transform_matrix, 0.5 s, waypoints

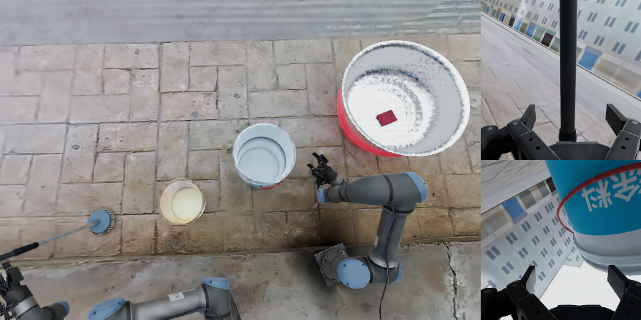R 550 -427 220, 83 48 27, -55 72 42, 88. L 576 1039 465, 94 34 0, 30 -83 47, 88. Camera 399 51 1555, 21 -8 -97, -37 -93 0
right matrix: -0.005 -0.554 0.832 0.550 0.497 0.721 0.483 -0.427 -0.868 0.416 0.272 0.220; gripper: 0.088
left matrix: -0.159 0.303 0.940 0.576 0.445 -0.827 0.342 1.039 0.881 0.472 -0.004 0.465; gripper: 0.088

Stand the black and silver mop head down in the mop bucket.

right matrix: -0.006 -0.553 0.833 0.550 0.498 0.721 0.482 -0.427 -0.867 0.418 0.271 0.220
left matrix: -0.157 0.301 0.941 0.624 0.447 -0.828 0.340 1.060 0.881 0.473 -0.004 0.464; gripper: 0.084
